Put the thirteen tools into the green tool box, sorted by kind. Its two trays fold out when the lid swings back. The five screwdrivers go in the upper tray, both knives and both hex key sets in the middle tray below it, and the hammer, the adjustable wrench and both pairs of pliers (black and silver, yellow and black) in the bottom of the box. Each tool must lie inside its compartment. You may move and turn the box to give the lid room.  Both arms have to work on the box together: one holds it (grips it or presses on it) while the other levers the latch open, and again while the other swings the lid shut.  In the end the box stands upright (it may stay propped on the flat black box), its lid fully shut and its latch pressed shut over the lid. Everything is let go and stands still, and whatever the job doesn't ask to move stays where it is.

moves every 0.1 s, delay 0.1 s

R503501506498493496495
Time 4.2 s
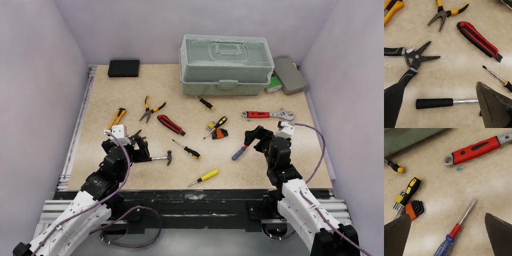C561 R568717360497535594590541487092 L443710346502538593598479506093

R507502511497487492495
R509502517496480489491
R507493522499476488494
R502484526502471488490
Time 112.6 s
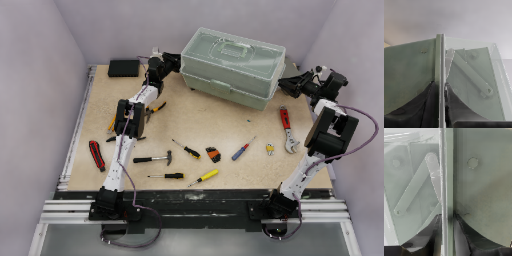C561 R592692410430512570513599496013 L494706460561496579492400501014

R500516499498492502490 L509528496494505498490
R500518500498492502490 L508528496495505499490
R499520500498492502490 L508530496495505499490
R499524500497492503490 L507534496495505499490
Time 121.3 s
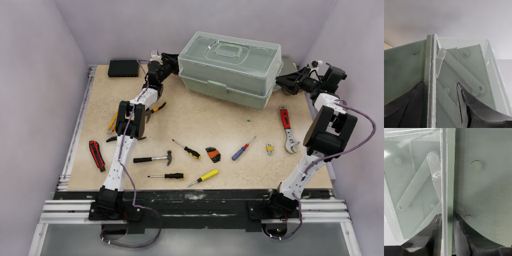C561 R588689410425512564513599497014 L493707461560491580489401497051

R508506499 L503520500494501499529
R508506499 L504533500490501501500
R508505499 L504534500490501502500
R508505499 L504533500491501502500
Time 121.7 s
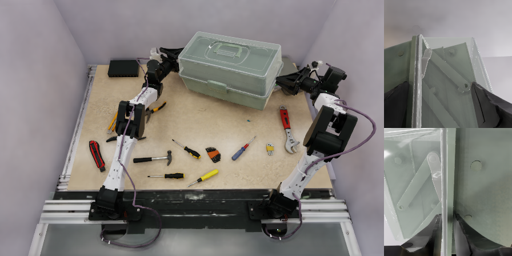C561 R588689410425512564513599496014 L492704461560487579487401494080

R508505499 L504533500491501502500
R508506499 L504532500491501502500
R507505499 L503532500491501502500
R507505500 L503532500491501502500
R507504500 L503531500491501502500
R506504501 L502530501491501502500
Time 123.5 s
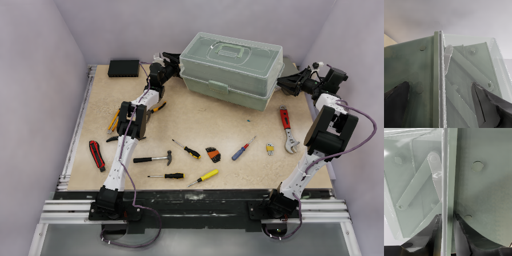C561 R589690409424512564512599496014 L495712460562494578488401502080

R501501502 L495498503
L495498503
L495498503
L495498503
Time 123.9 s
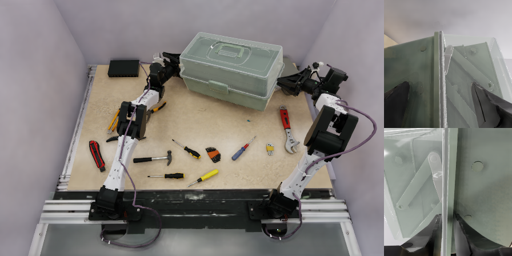C561 R589690410424512564513599497014 L495712460562494578488401502080

L495498503
L496498503
L496498503
L496498502
L496496502
L496494502
L496494502
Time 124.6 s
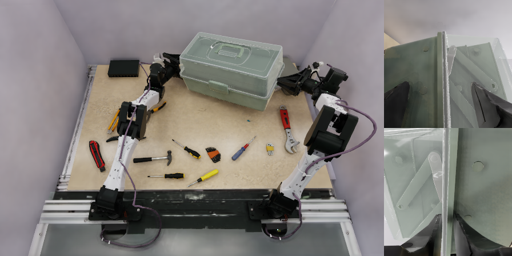C561 R589690410424512564513599497014 L495713460562495579489401502080

L490495504
L483496505
L472497506
L461497507
L452495504503501503493
L442493504505501506493
L444490500510502512484
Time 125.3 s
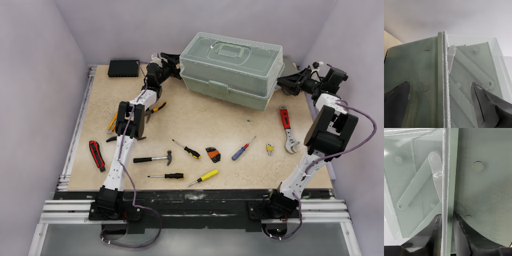C561 R590690410424512564513599497014 L488716460564496576491400503074

L452480496515504516488
R497511490499503501490 L464469491519506519481
R493521479498506502490 L470459488521507520488
R492522477498506502490 L479456490519506516492
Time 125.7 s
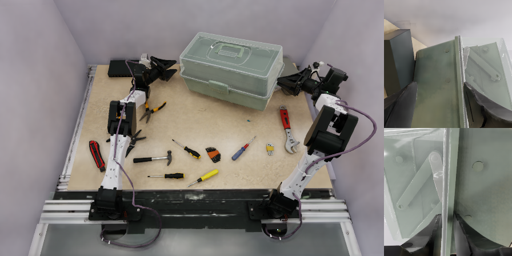C561 R589693409426512566514599497014 L477720458569500573506400495053

R489519471497508503490 L478457490519506516488
R489509470500509502490 L476464490518505517489
R490502473500508502490 L474473492513503514491
R487501470500510502490 L470474492513503515488
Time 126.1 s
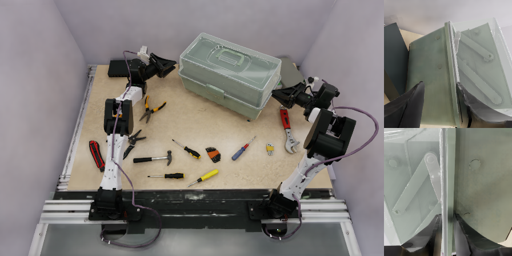C561 R586703400430514571512599493013 L476714454575500566519404478041

R485501468500511502490 L470471490515504516489
R486501470500510502490 L474472491513503514492
R482501470501511502490 L475469489515503515488
R479502472501512503490 L474468487516504516488
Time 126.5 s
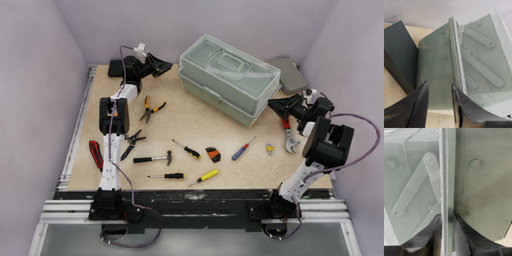C561 R582705392437514576511599492014 L472712451579504561530410467028

R481502475501511503490 L477472489513503514491
R478501474501512502490 L475471488515504515489
R476499475502513502490 L474472486516504516490
R480499478501512502490 L476476487513503514493
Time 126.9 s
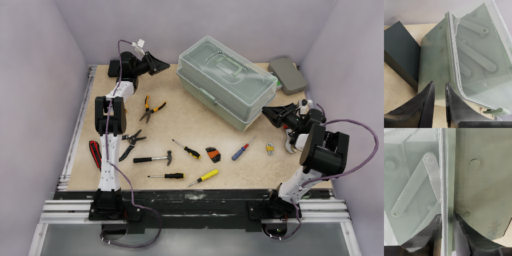C561 R575709384445514582510599490014 L470709448582507557539420454008

R476497478502513502490 L475475486513503515492
R474496480502514503490 L475473485515504516493
R478496483502513503490 L476477486512503513500
R488494489502510503490 L475476483514504515500
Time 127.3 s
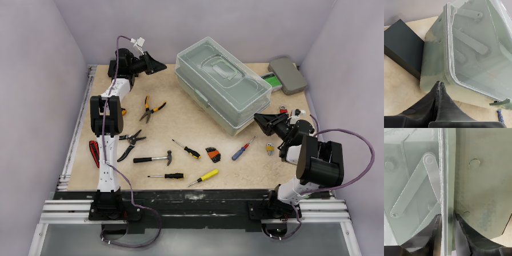C561 R565710376453515587510599489014 L468706444584512553546433442000

R501492498503507503490 L474476481515504517500
R505492500503506503490 L474477477516506519500
R505492499503505502490 L473474476518506520500
R505492499503505502490 L473474475519507521500
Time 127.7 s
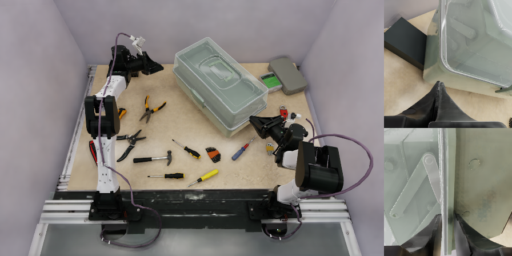C561 R563710376454515587510599488014 L465703439585518549551450430000

R506492499503505502490 L473477473519507521500
R505492499503504502490 L473481472518507521500
R504492499502503502490 L473483471517507521500
R504492500502502502490 L476487477512505516500
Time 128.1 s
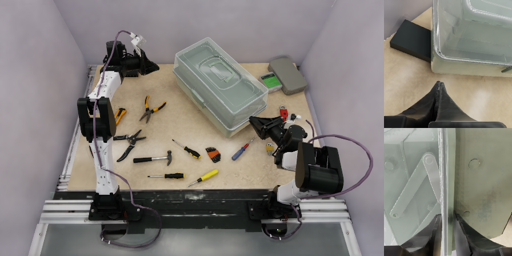C561 R563710375456514588509599489014 L461698434585526546552475418000

R504493501 L477488479511504515500
R503496501 L477489481510503513500
R502498500 L477489481510502513500
L478488484507500510500
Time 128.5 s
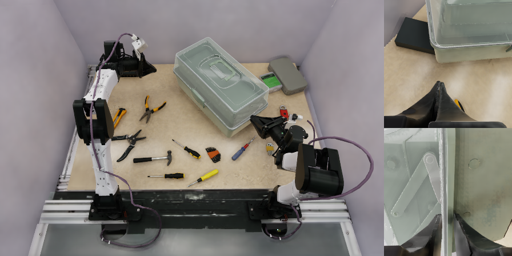C561 R564708376457512590508599490014 L459697429585532543547491412000

L478486486507499509500
L478487488506499509500
L477489487506499509500
L477489487506499509500
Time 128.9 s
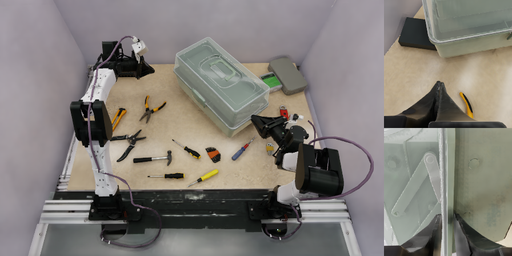C561 R564708376457512590507599491014 L458696427584535542544501410000

L477487486507498509500
L479487488505498507500
L481488490503497505500
L482489493501496503500
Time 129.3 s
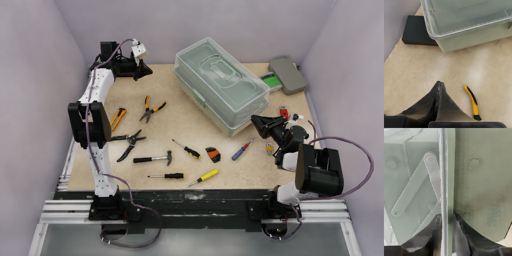C561 R564708376457512590507599491014 L456695425583537542541510409000

L483491494499495502500
L483490494499495502500
L483490494499495501500
L485491494499496501500
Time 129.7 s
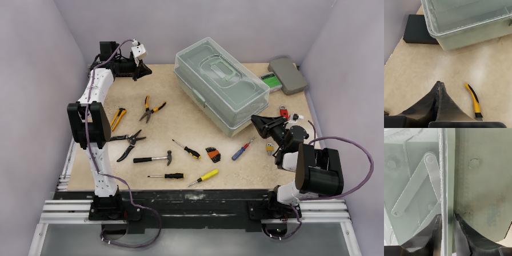C561 R564708376457512590507599491014 L454694425582538543543510410000

L491493495
L498498497
L503504499
L503506500
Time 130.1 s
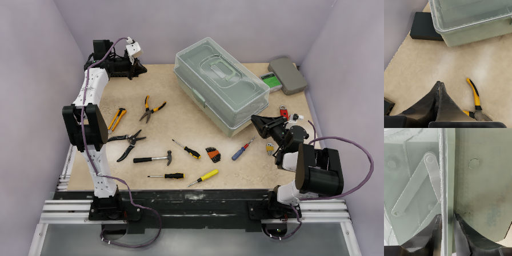C561 R564708376457512590507599491014 L451691424580538546545511411000

L502505500
L501504501
L501504501
L501504501
L501504501
L501504501
L501503501
R485501495500504500490 L501504501
R471501490500508500490 L501503501
R471501488500510501490 L501503501
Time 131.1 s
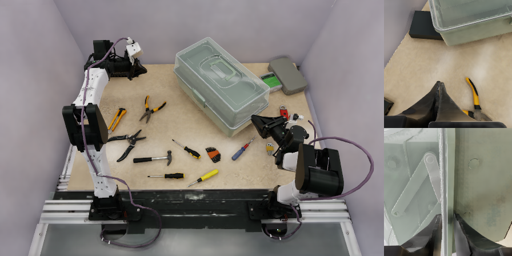C561 R562708375459512591508599491014 L451691423580539546545511411000

R466502486500512501490 L501503501
R469503489500515501490 L501503501
R476503492500516501490 L501503501
R474503493500517501490 L500502501
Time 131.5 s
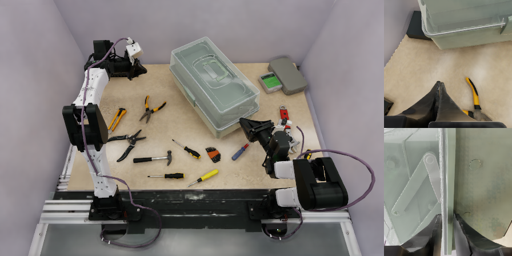C561 R548708370464512592507599490014 L451692423580539545545510411000

R476502496500520501490
R482502497500519501490
R481502500500521500490
R480501505500522500490 L501498500
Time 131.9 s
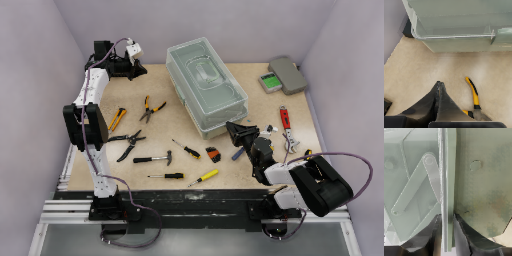C561 R536708367471513595506599489014 L451693424580539545545510411000

R483500508501520500490 L501498500
R481499510501522500490 L501498500
R480499510501523500490
R485499509501522501490
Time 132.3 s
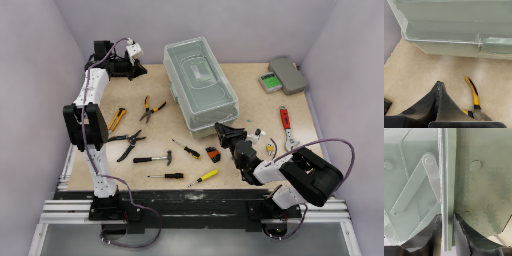C561 R525708367480513597505599487014 L451693424580539545545510411000

R484500510501522500490
R487501509501521500490
R487501509501521500490
R496503507501518499490
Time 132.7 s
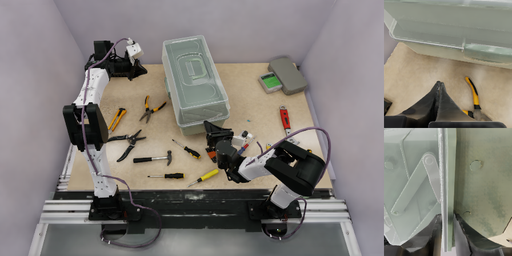C561 R513707368490512599503599488014 L451693424580539545545510411000

R500504505500517499490
R503505505500516499490
R502505506500517499490
R503506506500516498490
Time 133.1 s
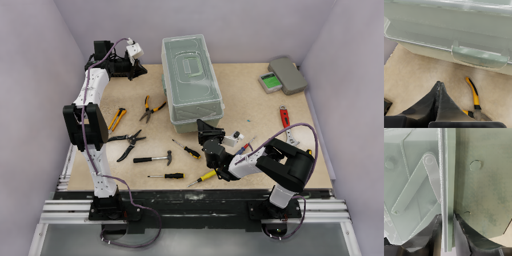C561 R508706370496512599502599488014 L451693424580539545545510411000

R506507504500515498490
R507508503500514498490
R508508503500514498490
R507508503500514497490
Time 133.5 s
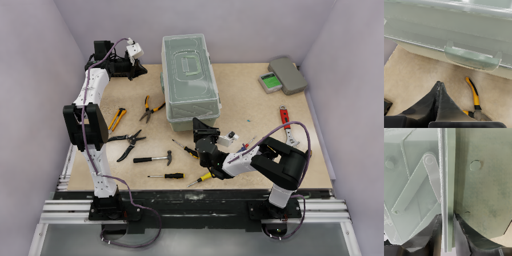C561 R505706370499512599500599488013 L451693424580539545545510411000

R508508503500514497490
R511509502500513497490
R514509501500512497490
R516509500500511497490
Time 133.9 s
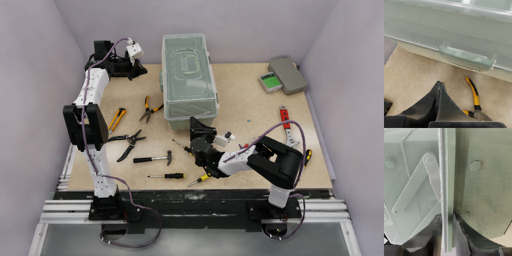C561 R503706371502512599500599488013 L451693424580539545545510411000

R516509500500511497490
R516509500500511497490
R516509500500511497490
R516509500500510497490
R516507501500509497490
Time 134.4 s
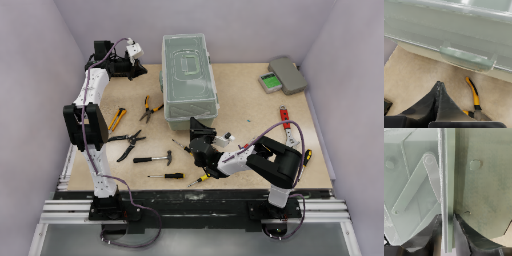C561 R503707371504513599500599487014 L451693424580539545545510411000

R514504501501508497490
R512501501501507497490
R510500501501505498490
R507499501501503499490
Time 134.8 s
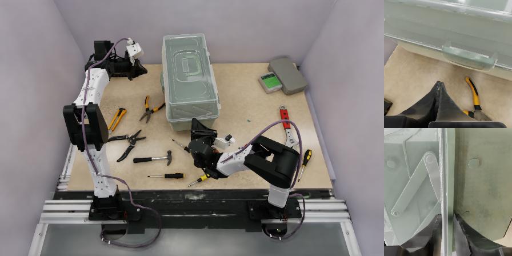C561 R506708371509512599501599487014 L451693424580539545545510411000

R505499500
R503499500
R502499500
hold
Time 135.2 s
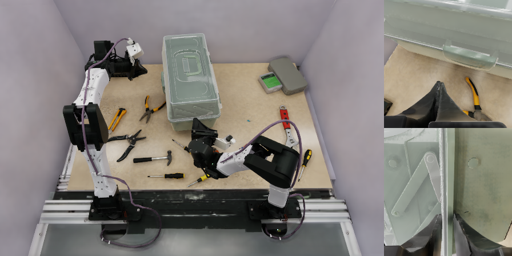C561 R506708371511512599501599488014 L451693424580539545545510411000

hold
hold
hold
hold
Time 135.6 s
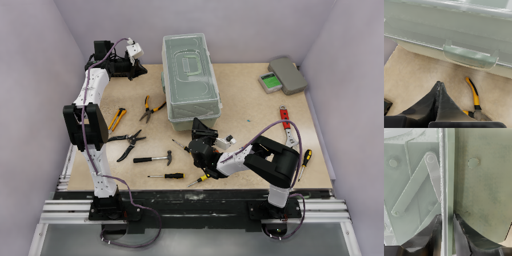C561 R507708371512512599501599488014 L451693424580539545545510411000

hold
hold
hold
R487504498500502500490
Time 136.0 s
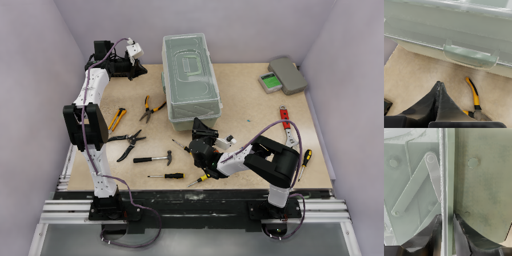C561 R507708371512512599501599488014 L451693424580539545545510411000

R475507496499504499490
R476516493499504499490
R481525491
R490530490 L508502493499503504500
R492528490 L515505488498505507500
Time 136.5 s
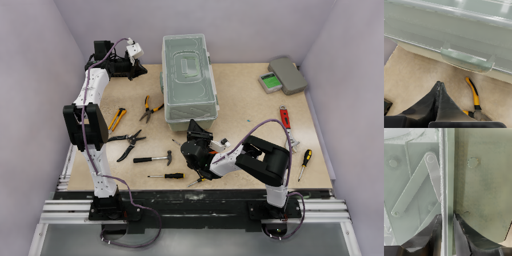C561 R503712370517511598500599489014 L451693424580539545545510411000

R493526491 L519507484497506509500
R493523492498497499490 L514504488498504508500
R493522493498497498490 L507503490498502508500
R494522493497496498490 L501502493499501508500
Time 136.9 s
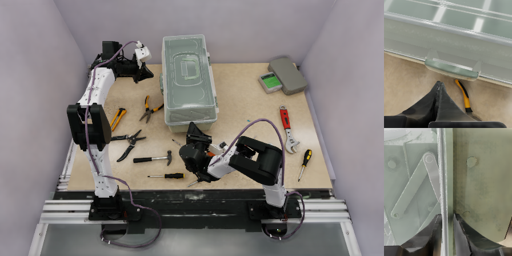C561 R503714369518509598499600491014 L459695419582544537537508408000

R493522494497496498490 L501500494499501509500
R494521494497496497490 L503499494500501508500
R494522495496496497490 L504501494499501508500
R494522495496496497490 L502505493498501508500
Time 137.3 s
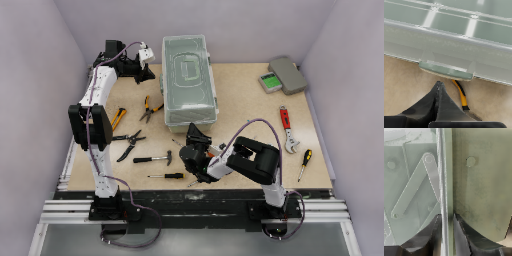C561 R503715369519509598498600491014 L461695417581548534534510407000

R494522495496496497490 L501504494498501508500
R494523495496496497490 L500502495499501507500
R494522495496495497490 L498502497500500506500
R494521495496495496490 L496504499499499505500
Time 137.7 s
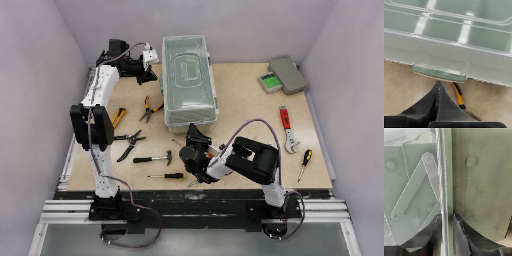C561 R503716369519509598498600491014 L463695415580551532532510406000

R494521496496495496490 L495504500499498504500
R493520496496495496490 L495503500499498504500
R493519496496495496490 L495503501500498503500
R494516497496496496490 L496502501500499503500
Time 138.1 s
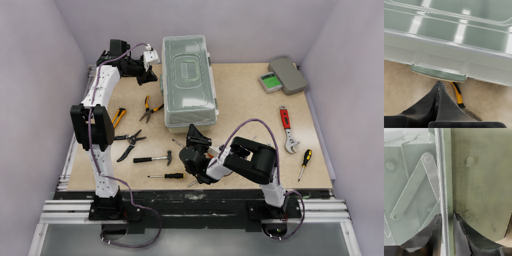C561 R502718368519509598497600491014 L462696415579553532532510406000

R495512498496496496490 L497501501
R496510498496497495490 L498500500
R496510498496497495490
R496510498497497495490
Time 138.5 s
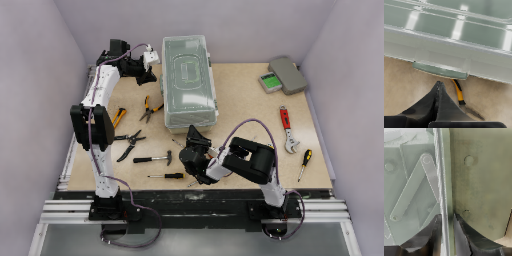C561 R502718368519509598496600491014 L462696415577554533532510406000

R497509498497497494490
R497509498497497494490
R497509498497497494490
R497509498497497495490
R497508498497497495490
R497508499497497495490
R497508499497497495490
R497508499497497495490
R497508498497497495490
R497508498497497495490
R497508498497497495490
R497508499497497495490
R497508499497497495490
R497508499497497495490
R497508498497497495490 L496508512501500495500
R497508498497497495490 L493516524502501491500
R497508498497497495490 L492520528503501490500
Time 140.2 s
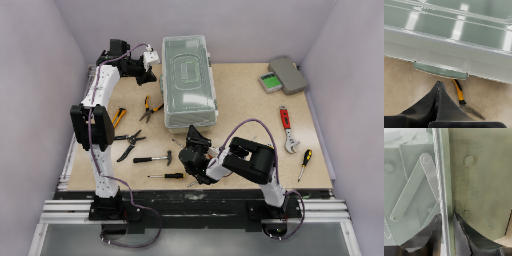C561 R502718368519509598495600491014 L462696416579552533532512406000

R497508499497497495490 L490529534502501487500
R497508499497497495490 L490531534502501486500
R497508499497497495490 L494523530503502486500
R497508498497497495490 L498524530503502487500
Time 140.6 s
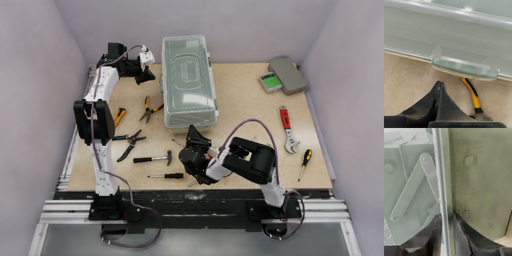C561 R502718368519509598495600491014 L458706426583544534533510406000

R497508498497497495490 L503526529503502489500
R497508498497497495490 L505521524502502491500
R497508499497497495490 L509528521501502493500
R497508499497497495490 L512532519500501495500
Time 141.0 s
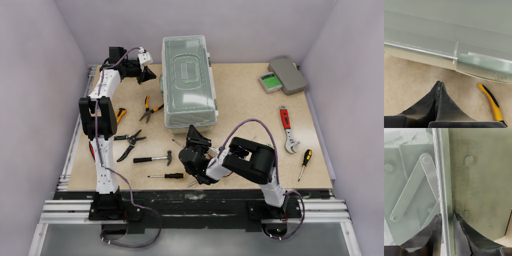C561 R502718368519509598495600491014 L458714434586537535533511406000

R497508499497497495490 L511526516500501496500
R497508498497497495490 L515529515499501497500
R497508498497497495490 L522529514499501497500
R497508498497497495490 L530523510
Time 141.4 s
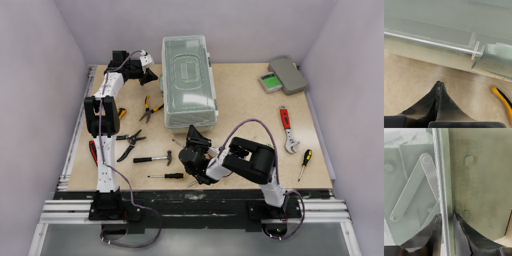C561 R502718368519509598495600491014 L459721439586535536534511407000

R497508499497497495490 L534519506
R501508499497497495490 L529513504
R504508499497497495490 L522509504
R509508499497497495490 L517510505
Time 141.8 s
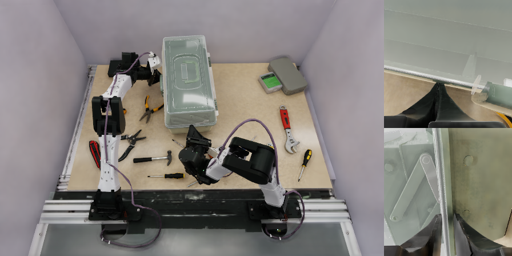C561 R502718368518509598495600491014 L467723440588534534532511406000

R513508499497497495490 L521510503
R518508499497497495490 L526511502
R522508500498499494490 L531510501
R525509500498501493490 L535510500
